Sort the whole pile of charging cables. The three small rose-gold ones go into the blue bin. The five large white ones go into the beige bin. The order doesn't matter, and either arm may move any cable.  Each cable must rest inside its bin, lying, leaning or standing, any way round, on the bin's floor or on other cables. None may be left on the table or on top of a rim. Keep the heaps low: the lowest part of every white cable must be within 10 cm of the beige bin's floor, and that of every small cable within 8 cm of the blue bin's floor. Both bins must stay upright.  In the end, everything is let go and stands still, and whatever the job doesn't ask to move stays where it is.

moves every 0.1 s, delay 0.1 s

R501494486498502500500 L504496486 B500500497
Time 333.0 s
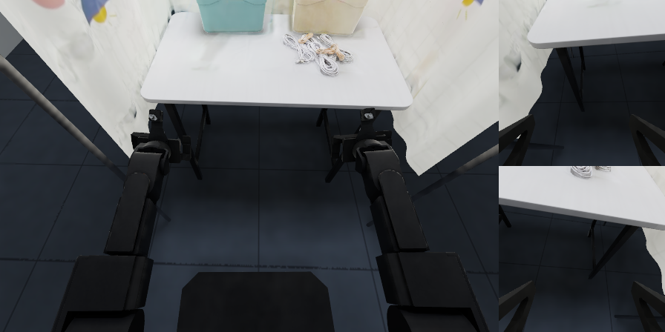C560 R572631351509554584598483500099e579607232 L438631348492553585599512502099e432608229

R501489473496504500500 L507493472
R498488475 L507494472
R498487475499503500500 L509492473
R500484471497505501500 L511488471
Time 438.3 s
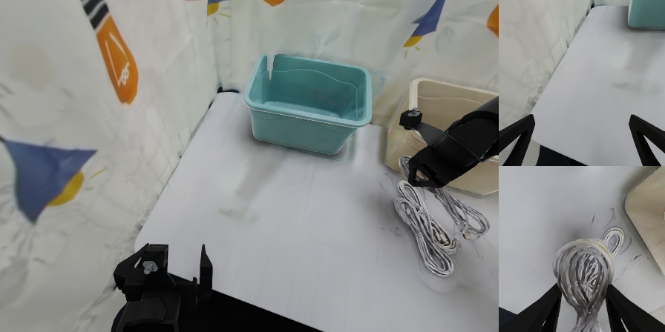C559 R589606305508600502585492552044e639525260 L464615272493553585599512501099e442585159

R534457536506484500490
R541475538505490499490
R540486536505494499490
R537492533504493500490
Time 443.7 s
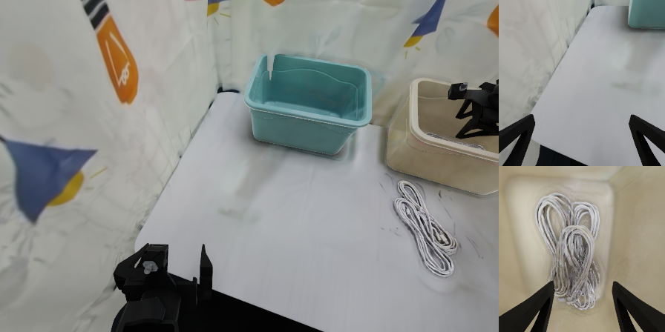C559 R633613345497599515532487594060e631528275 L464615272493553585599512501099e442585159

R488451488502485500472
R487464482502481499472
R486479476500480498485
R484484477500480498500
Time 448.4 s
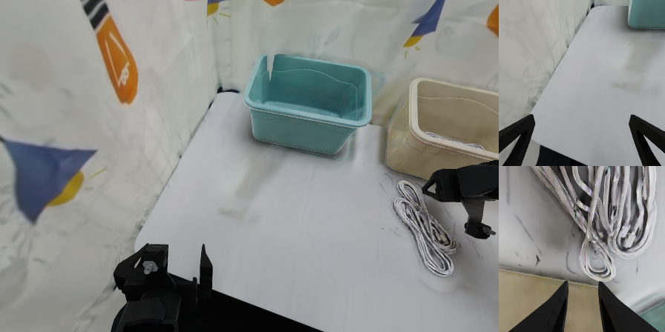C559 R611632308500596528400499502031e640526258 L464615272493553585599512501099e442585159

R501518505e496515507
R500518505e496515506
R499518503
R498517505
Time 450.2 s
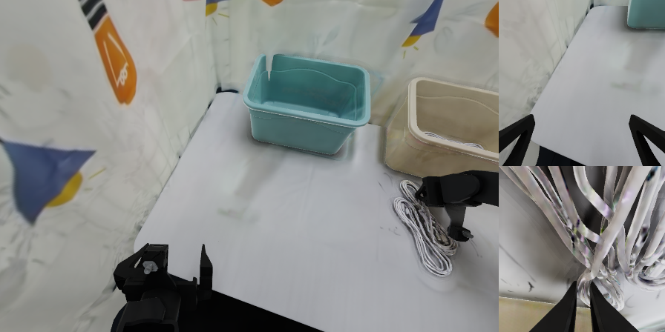C559 R612641309502596528400501504013e638533261 L464615272493553585599512501099e442585159

R496460493498507502490
R492459493495511503490
R490457496496512503490
R489455499497511504490
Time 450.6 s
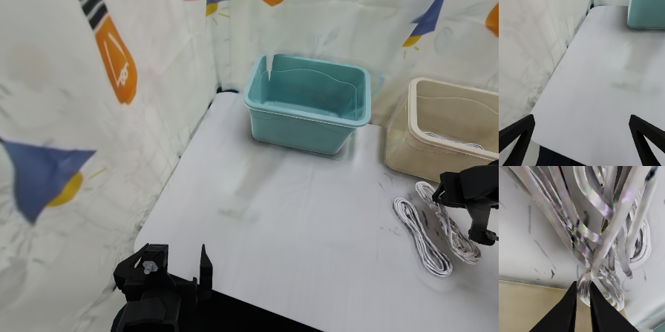C559 R612630302506598518402503517013e641526255 L464615272493553585599512501099e442585159

R491470501500506503490
R495485504503501501490
R497493501
R497494502
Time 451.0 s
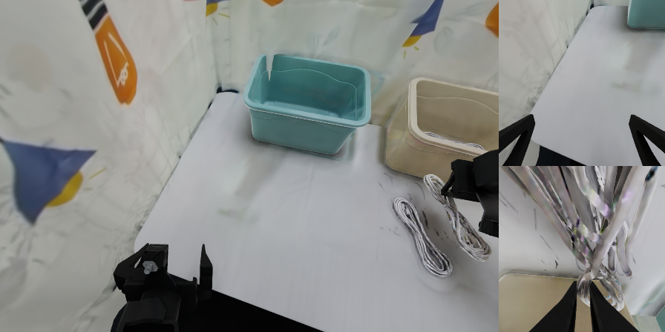C559 R611622302505599515403502525013e642523253 L464615272493553585599512501099e442585159

R497494502
R497494502
R498494502
R500496501
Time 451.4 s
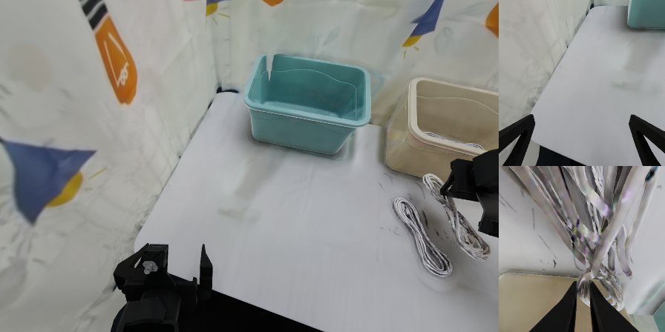C559 R610621302505599515403501524013e642523253 L464615272493553585599512501099e442585159

R501497501
hold
hold
hold
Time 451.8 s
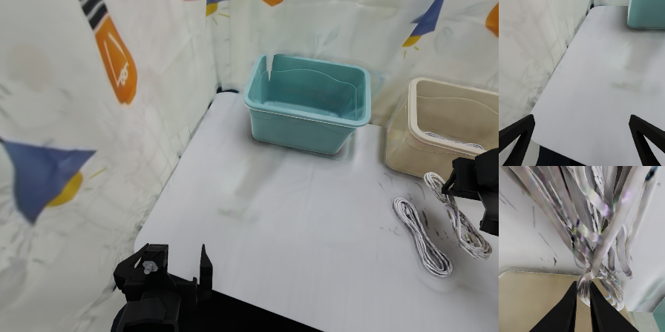C559 R610620302505599516403501524013e642522252 L464615272493553585599512501099e442585159

hold
R498485498501507500490
R496469496501513500490
R491458499504514500490
R490457500504516500490
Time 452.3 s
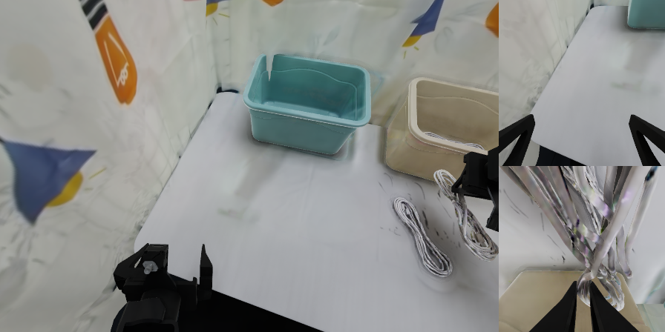C559 R610613300509599514408502539013e643520249 L464615272493553585599512501099e442585159

R492463502503515500490
R497467507504516500490
R502475509503517499490
R505478513504516498490
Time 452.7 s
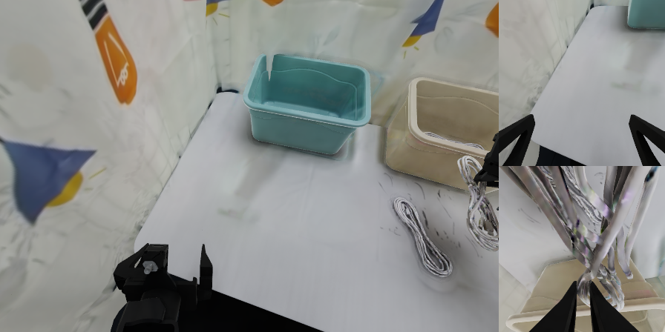C559 R609598299513598514422502562013e644518246 L464615272493553585599512501099e442585159

R508486515503517499490
R511491516501519499490
R515495518501520498490
R517496522502520498490
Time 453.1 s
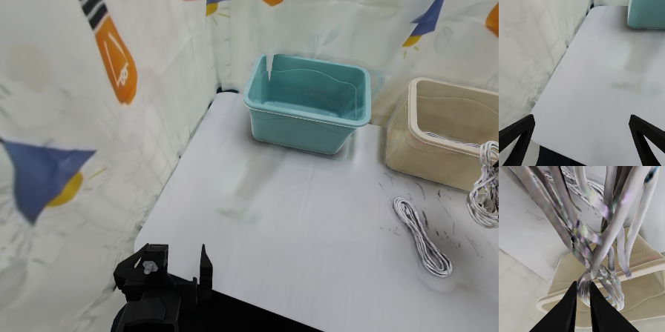C559 R612591302519597513440501580013e644520246 L464615272493553585599512501099e442585159

R521500520500521498490
R523500521501522498490
R522503518499521498490
R523505518499520497490
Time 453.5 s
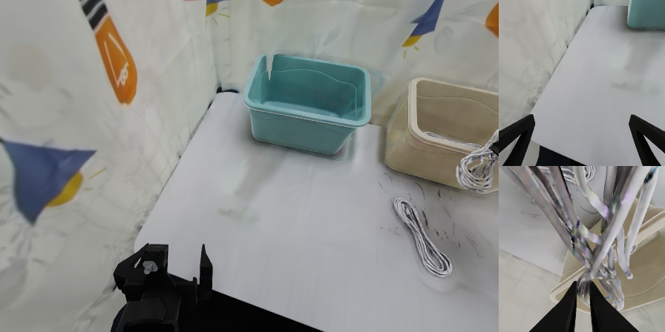C559 R618588309524597510465499594013e643519250 L464615272493553585599512501099e442585159

R522506520499520497490
R521506519499520498490e493492520
R522505519499520497490e492492521
R522504518498520497490
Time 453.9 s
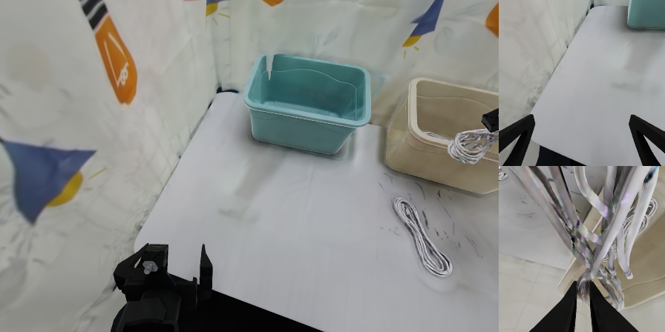C559 R626589316528596502493500600013e641516255 L464615272493553585599512501099e442585159

R522506519498520497490
R522505519499520497490
R522505519499520497490
R523506519499520497490
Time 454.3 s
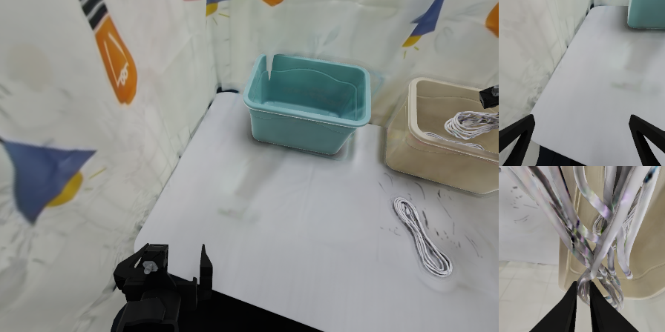C559 R634590322529595493521501598013e638515262 L464615272493553585599512501099e442585159

R523514519498520496490e484498531
R522519519498520496490e482500535
R517527513497514496490
R512535508498509498490
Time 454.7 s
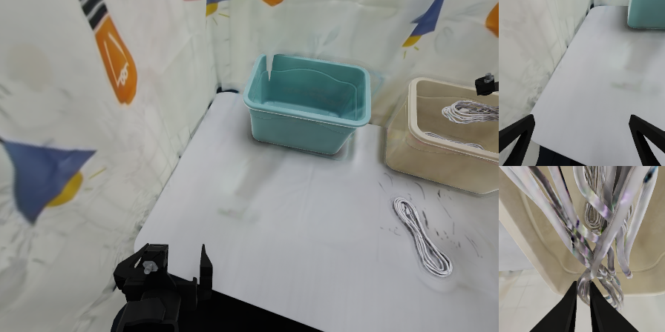C559 R641595328529594484544501590013e634515271 L464615272493553585599512501099e442585159

R510543502497506497490
R506528500497504498490
R502526501
R501533502
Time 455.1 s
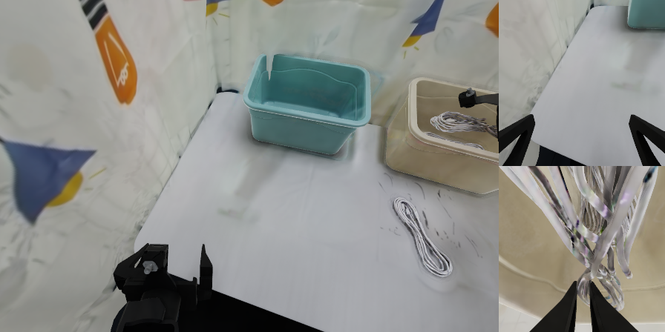C559 R644607330529594481552501585013e629521278 L464615272493553585599512501099e442585159

R500541499498500498490
R498531498498500498490
R500523500
R501522501
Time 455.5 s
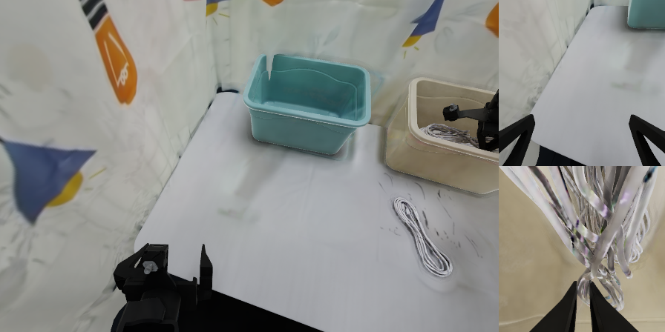C559 R644619330529594481553501585013e627527282 L464615272493553585599512501099e442585159

R500524500
R499521499
R500516500
R502514500
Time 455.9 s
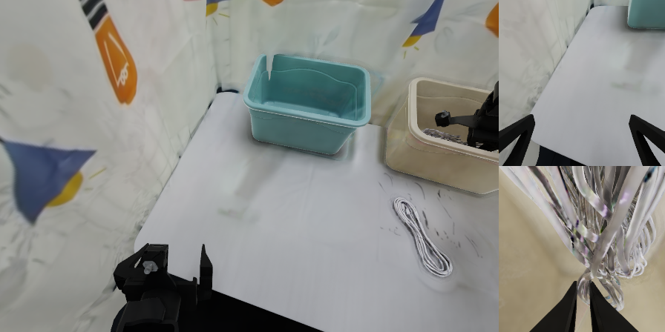C559 R644625330529594481553501585013e625530284 L464615272493553585599512501099e442585159

R501514499
R500513499
R500513499
R500513499
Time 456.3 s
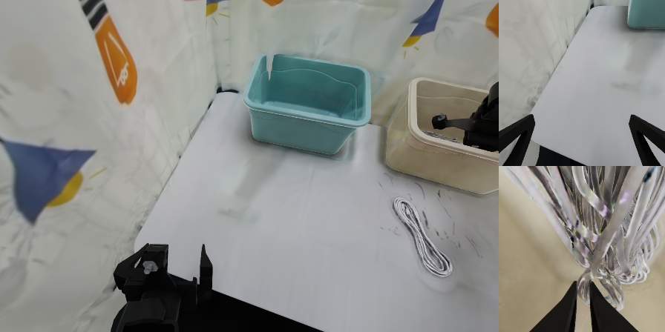C559 R644628331528594482553501585013e623532285 L464615272493553585599512501099e442585159

R500511499
R500508499498499499518
R500506499498499499518
R500505499499500498515
